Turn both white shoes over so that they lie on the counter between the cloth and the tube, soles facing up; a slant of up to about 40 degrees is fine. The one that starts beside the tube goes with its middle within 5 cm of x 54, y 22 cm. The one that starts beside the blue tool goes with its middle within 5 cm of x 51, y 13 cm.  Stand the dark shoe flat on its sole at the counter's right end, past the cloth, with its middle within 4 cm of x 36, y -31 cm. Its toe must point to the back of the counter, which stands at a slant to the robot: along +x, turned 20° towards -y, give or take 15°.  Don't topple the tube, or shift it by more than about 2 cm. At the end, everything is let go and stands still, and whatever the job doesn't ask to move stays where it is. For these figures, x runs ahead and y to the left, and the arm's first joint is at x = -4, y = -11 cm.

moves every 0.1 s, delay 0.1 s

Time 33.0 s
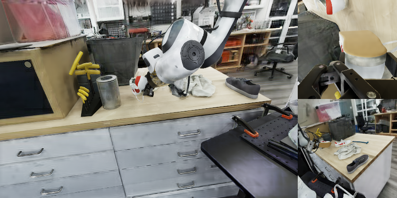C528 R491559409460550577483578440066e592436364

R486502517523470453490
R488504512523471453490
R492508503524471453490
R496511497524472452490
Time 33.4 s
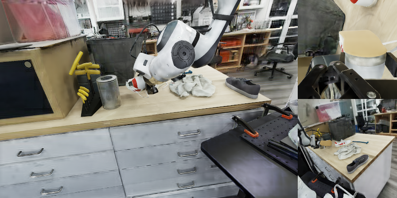C528 R487559415461549578538586465066e590438366

R500515492526472453490
R503518489526473454490
R506526485524473459490
R509532481521472463490
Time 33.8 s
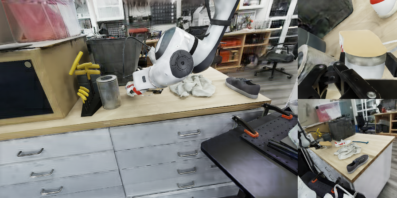C528 R487564413461547579578562502066e586440366

R512535480514476473490
R513536481509480480490
R513535483504486488490
R512534485501489493490
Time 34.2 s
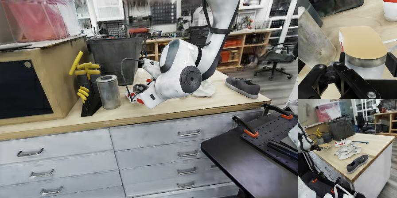C528 R488571408455545577588537530066e582443366

R510527488499493496490
R509520491499496498490
R507514493
R507511494
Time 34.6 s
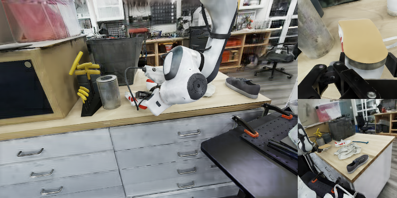C528 R489576407452545575587533536066e581445368

R507510494
R507510494
R507509494
R506508495
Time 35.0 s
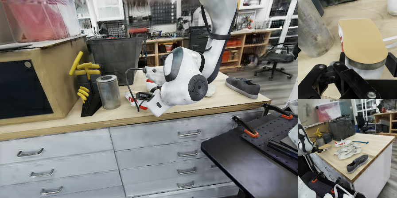C528 R489577406451545575587533537066e580445367

R506508495
R506508495
R505507495
R505506496
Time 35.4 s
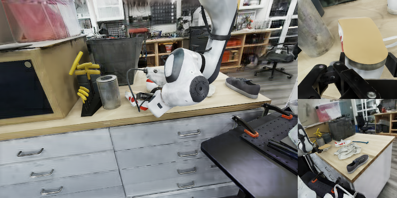C528 R489577406450545575586534537066e580445367

R505506497
R504505498
R504504499
R503504500
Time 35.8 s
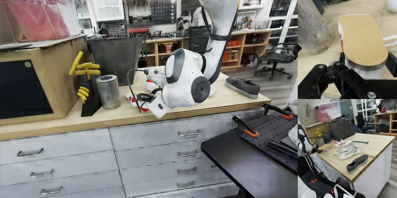C528 R490578405450545574586534537066e580445367

R503503501
R503502502
R503501502
R503501503
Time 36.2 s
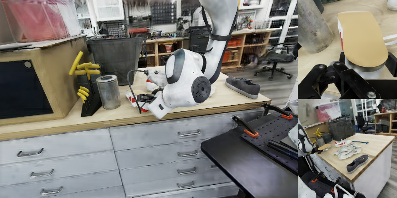C528 R490579404450546573586534537066e580445367

R502501503
R502500503
R502500503
R502500503
R502500503
R502500503500501499522
R502500503500501499522
R502500503500501499522
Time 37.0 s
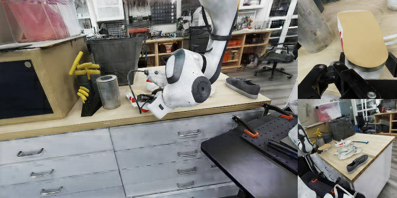C528 R491579404451547573587533537069e580445367

R496495503501500500514
R487489501502498502505
R485487500502498502500
R485488499502498502500
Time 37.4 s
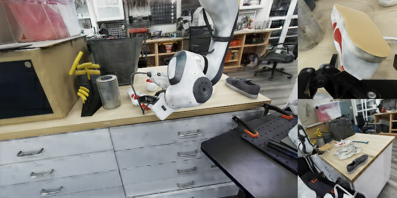C528 R494582406453549574588532535088e580446368

R488490499502498502500
R493493499
R497496499
R499498499
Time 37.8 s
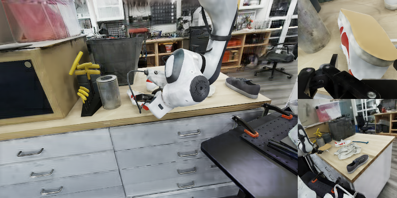C528 R491579405452547574587533536088e580446368

R500499500
hold
hold
R502500501
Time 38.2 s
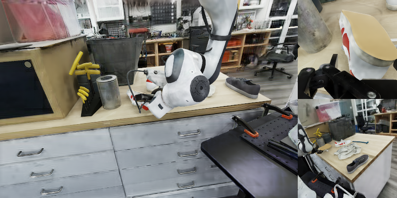C528 R490579405451547574587533537088e580445367

R502500501
R502500501
R502500500
R502500500
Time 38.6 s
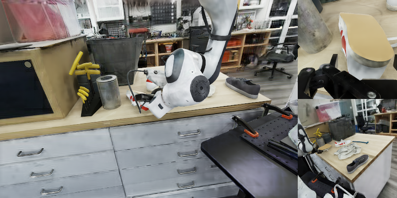C528 R490579405451547574587533537088e580445367

R502500499
hold
hold
hold
hold
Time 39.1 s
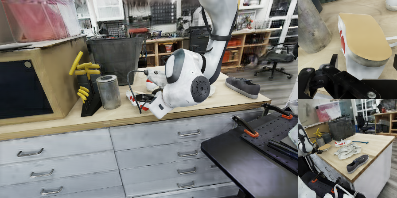C528 R491579405451547574587532537088e580445367

R505485501499501500500
R511470502
R512453514495508497500
R514443526490514493500
R511441543487520489500
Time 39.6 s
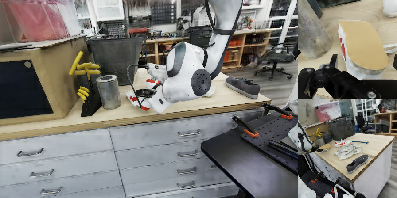C528 R492572407454548575589533533088e584441364

R506443554484523487500
R500465565482524486500
R496486572480524486500
R493512576479523486500
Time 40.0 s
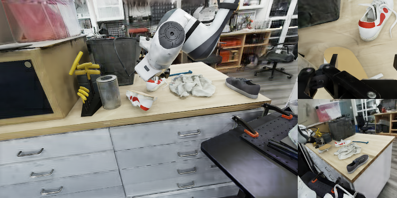C528 R497554423482560578597524505088e592435361

R491530579479523487500
R489542580479523487500
R487549580479523487500
R485542557483515491500
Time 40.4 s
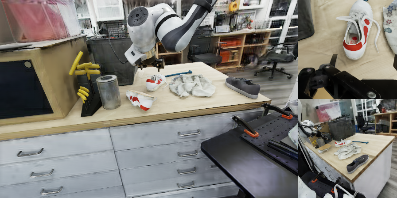C528 R499555445509572569597510477088e588442370

R483534535487508495500
R485525516491503497500
R489515506493501498500
R491509502494500499500
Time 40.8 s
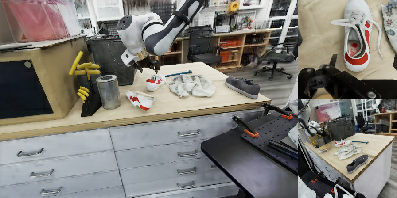C528 R497562456520576562594502466088e581453380

R492508501495500499500
R494507502496500499500
R496507503497500500500
R498505503
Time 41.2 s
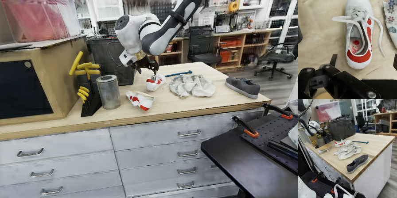C528 R495564456521578559594500466088e580455381

R500502502
hold
hold
R501498499
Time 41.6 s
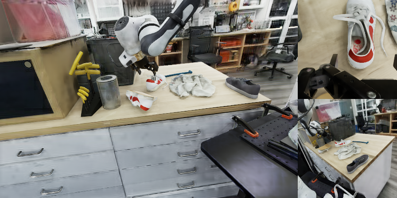C528 R494565457521579558594500466088e579457382

R501499499
R501499499
R501499499
R501499499
R501499499
R502499499
R504517503500502500500
R506536507500504500500
R509547515500504500500
R509552523501504500500
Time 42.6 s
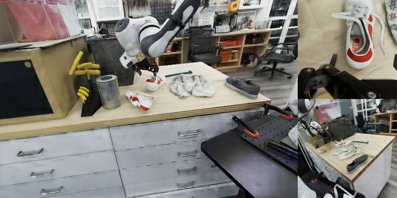C528 R496568457523579556594498465088e579458383

R506548530502502502500
R503543533503502502500
R500534529503501503500
R498526523503501503500
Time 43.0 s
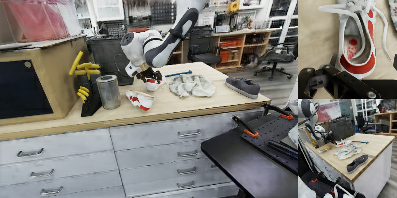C528 R500582463525580555593496463088e577465388

R495516516503501503500
R494509510503501502500
R493505508503500502460
R493503507503500502460
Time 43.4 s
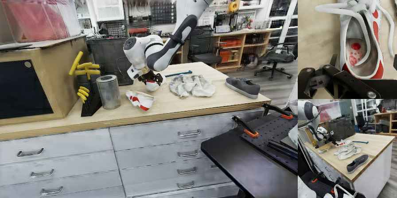C528 R501586466525580555593497462086e577469390

R493504506503500502460
R496505505503501501460
R497506504503501501460
R497506504503501501460
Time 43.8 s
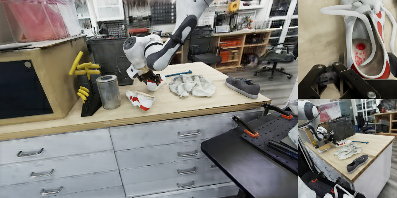C528 R500585467524580555593498463068e577469390

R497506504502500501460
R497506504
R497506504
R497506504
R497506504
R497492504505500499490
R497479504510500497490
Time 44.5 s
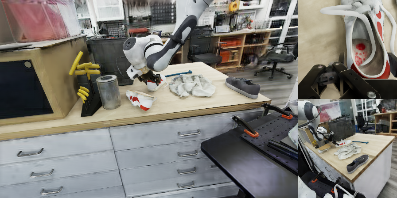C528 R500585467524579556593498462068e576469389

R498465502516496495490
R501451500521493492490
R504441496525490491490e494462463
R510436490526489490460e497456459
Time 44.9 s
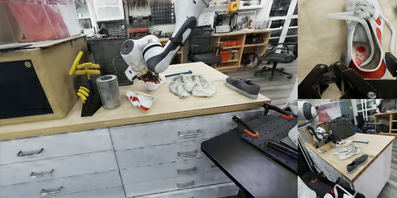C528 R497579468523570568594501467062e575468387

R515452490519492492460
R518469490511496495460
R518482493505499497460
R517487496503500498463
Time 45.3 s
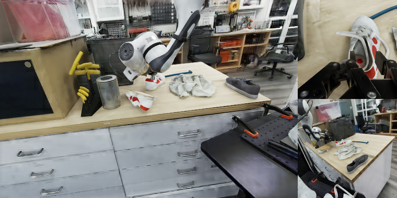C528 R496568467520555581597500476032e573461379

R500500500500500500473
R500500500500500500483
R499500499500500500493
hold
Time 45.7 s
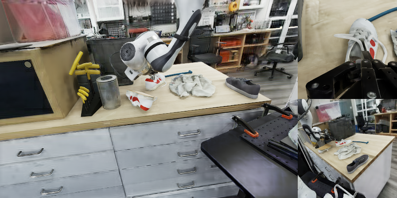C528 R498568467521554582597500476000e573460379

hold
R499500499500500500540
R499500499500500500540
R499500499500500500540
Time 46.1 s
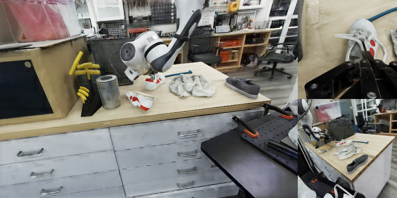C528 R497568467521554582597500476008e573460379

R499500500500500500540
R499500500500500500540
R500500500500500500540
R500500500500500500540
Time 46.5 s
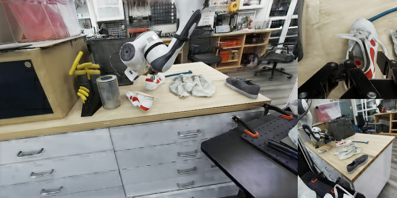C528 R497568467520554582597500476046e573460379

R500500500499500500536
R500500500499500500526
R500500500499500500517
R500500500499500500508
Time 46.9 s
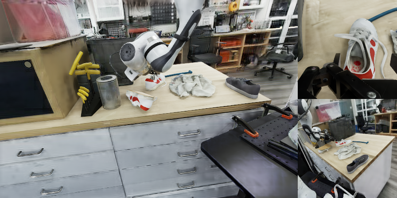C528 R497568467520554582597500476084e573460379

hold
hold
hold
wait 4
R499503500494503502500
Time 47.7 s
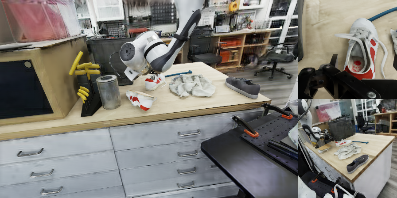C528 R497568467520554582597500476087e573460379

R498506499488506504500
R496507500483508505500
R494508500481509506500
R494517501483508506500
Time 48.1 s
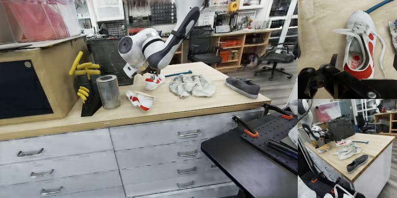C528 R497569466523564574595501469087e574461380

R493528502485507505500
R495541502489504503500
R495549502493502501500
R496550501496501500500
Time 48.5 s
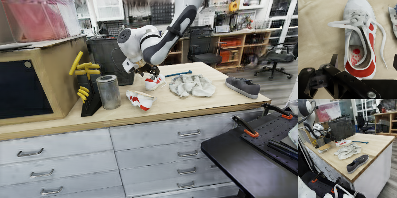C528 R497573467525574563593501463087e575464384

R496547501
R495536502
R496527504
R496516505
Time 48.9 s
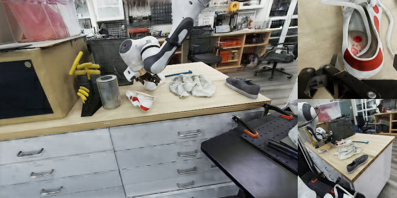C528 R497586466525577559593499462087e573470387

R496509505
R496505505503500500460
R497503504503500500460
R497504504503500500460
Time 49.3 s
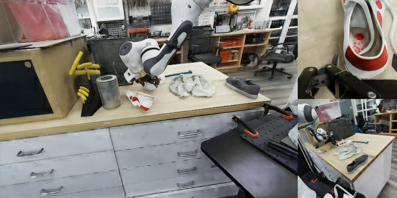C528 R497588466525577558592499462079e572472387

R498504503503500500460
R499505502503500500460
R499505502502500500460
R499505502502500500460
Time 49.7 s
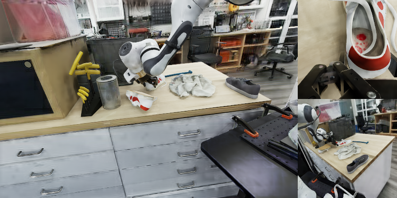C528 R496588467525576560593499462066e572473387

R500505502
R500505502
R500505502
R500505502
R500505502
R500505502
R500505502
R499505502
R500505502
R500505502
R500505502
R499505502
R499505502
R500505502
R500505502
R499505502
R499505502
R499499502502500499490
R499492501504500499490
R499487501506499498490
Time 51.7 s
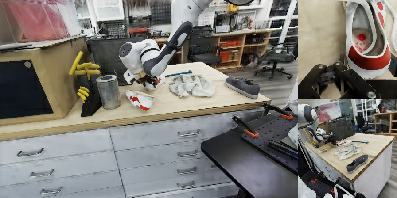C528 R496588467525576560593499463066e572473387

R499481501507499497490
R501475500508499496490
R503470500509500496490
R504471500508501497490
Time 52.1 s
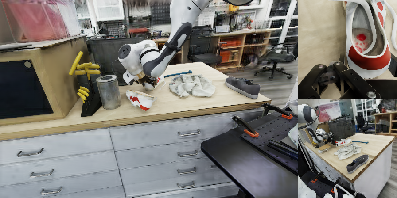C528 R495587467524573564593500464066e571473386

R506474500506501497490
R507478500504501497490
R508480501504501498490
R509482501503501498490
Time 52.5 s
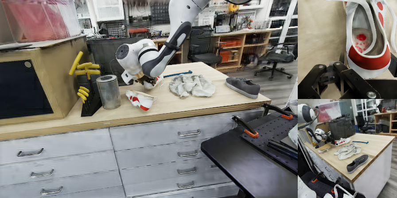C528 R494584466525571566593500464066e570472385

R508482501503501498490
R507484499503501498490
R506488497
R505494496
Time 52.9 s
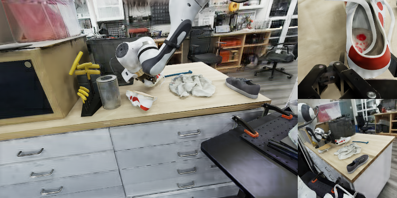C528 R495581468526569568593500464066e570471384

R504499497
R502502499
R501503500
R499502501
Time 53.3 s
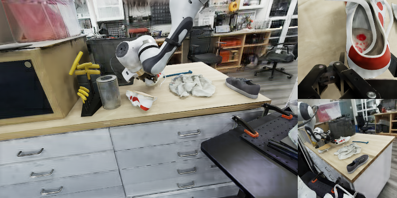C528 R496579466527568568593500463066e571469383

R498502501
R497501501
R497501501
R497501501
R497501501
R497501501
R497501501
R499485499505496498490
R500469497510493496490
R502454492517493503490
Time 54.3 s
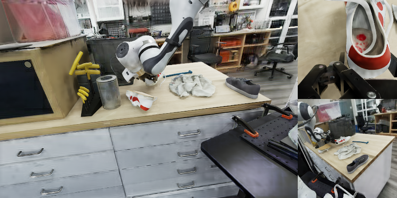C528 R496578467526566570594500465066e571468383

R508444485521494509490
R512445479522498525490
R515450476521500538490
R518458475517503548490
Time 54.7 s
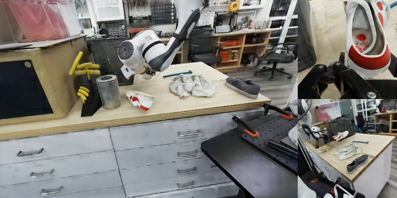C528 R492564465514553584594521472066e573459377

R520466475513504550490
R519476478508503539490
R517478479504503542490
R514477480502503547490
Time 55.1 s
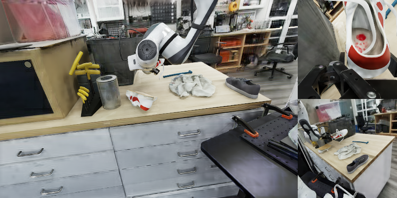C528 R494555461493542591572565475066e581447372

R513476482499503551490
R514481485498502540490
R515480486496503542490
R513479485494504547490
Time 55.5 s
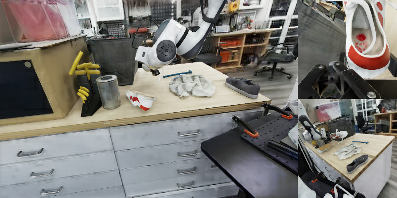C528 R495549457477535591535590474066e586442368

R512478483493505553490
R513479483490508556490
R515478484488510557490
R515478485486513556490
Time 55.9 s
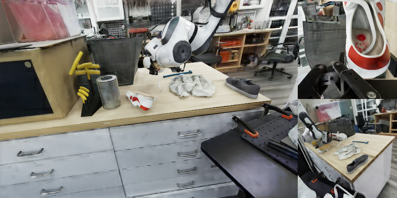C528 R497545454465529589483592464066e591438366

R516479486484515555490
R516481487482516554490
R517483487481516554490
R518493486482516552490
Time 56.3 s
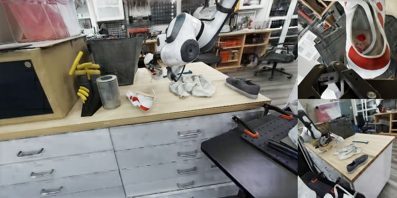C528 R500541450463526589432558455066e595435364

R520501484482515550490
R519514481487511534490
R518523480492506520490
R520524475495503507490
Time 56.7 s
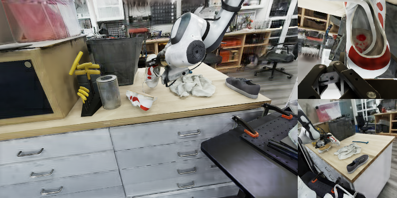C528 R504543445463527589410513458066e597433362

R521524470495500500490
R523531463492499495490
R526536458490499492490
R526541457489499489490
